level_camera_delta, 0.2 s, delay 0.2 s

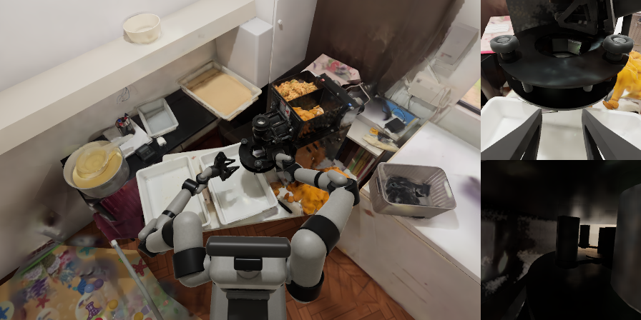R 144 1021 757, -7 37 92, -99 11 -12, 41. L -49 1062 664, 85 23 47, 48 0 -88, 39. Camera 1324, -2 84 54, 100 2 0

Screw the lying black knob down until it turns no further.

R501494503498486475501 L500500500500500500501
